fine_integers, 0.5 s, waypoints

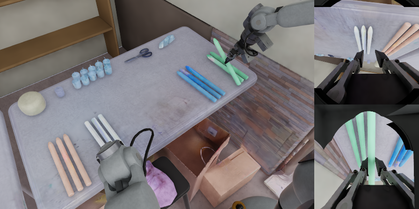R 650 -241 90, 34 2 -94, -7 100 0, 22. L 523 473 118, 63 -1 -78, -13 98 -12, 36. Camera 125 513 834, 52 -33 -79, -54 -84 -1
65004,-24062,8987,-970,27965,178,2199,52293,47268,11810,-2125,24548,-891,3578

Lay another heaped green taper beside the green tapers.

68052,-23805,2815,-984,27955,175,0,52304,47264,11824,-2119,24547,-875,3636
